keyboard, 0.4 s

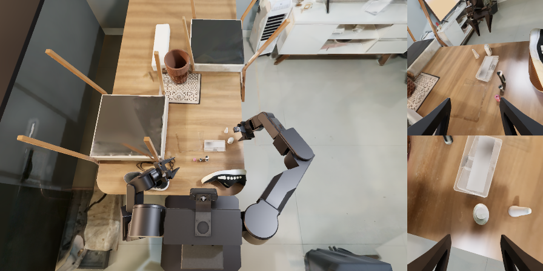R 217 1175 412, -49 86 -14, -25 1 97, 54. L -133 1037 216, 74 36 57, 41 44 -80, 54. Camera 1293, 1 94 33, 100 -1 0

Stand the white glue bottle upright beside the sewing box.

R> s1 L> d1 s1
